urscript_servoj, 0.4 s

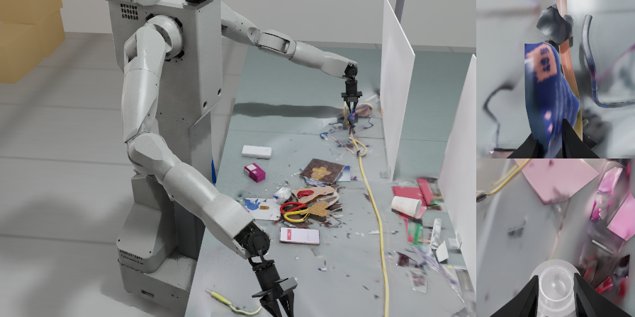R joints -43 -53 42 46 -79 -26 -19, 745 -741 245, 63 -41 -66, -55 -83 -1, 28. L joints 27 53 -25 -40 -21 -15 63, 553 713 94, 19 -13 -97, -94 -30 -14, 15. Torso joints -194. Base. Head 0 57. Camera 986 -1529 1310, -36 74 -56, 90 43 0
servoj([-0.7418, -0.9310, 0.7310, 0.8004, -1.3839, -0.4568, -0.3239]) # right
rq_move(175) # right
servoj([0.4726, 0.9303, -0.4448, -0.6909, -0.3688, -0.2625, 1.0989]) # left
rq_move(214) # left
set_torso([-0.194])
set_base([0.000, 0.000, 0.0000])
set_head([0.0008, 0.9929])

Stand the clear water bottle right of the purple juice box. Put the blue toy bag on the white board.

servoj([-0.7374, -0.9635, 0.6936, 0.8669, -1.3940, -0.5021, -0.3620]) # right
rq_move(203) # right
servoj([0.4704, 0.9826, -0.4196, -0.7717, -0.3373, -0.2241, 1.1716]) # left
rq_move(255) # left
set_base([0.000, 0.000, 0.0005])
